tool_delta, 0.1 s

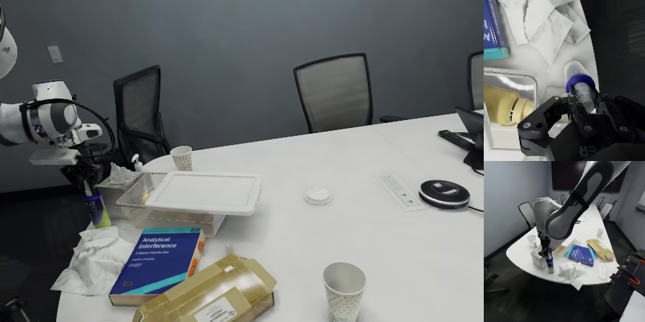R -532 483 841, 0 100 -1, -98 0 20, 27. Camera 635, -5 46 89, 99 11 0

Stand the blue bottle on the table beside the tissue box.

R500502503500499500479
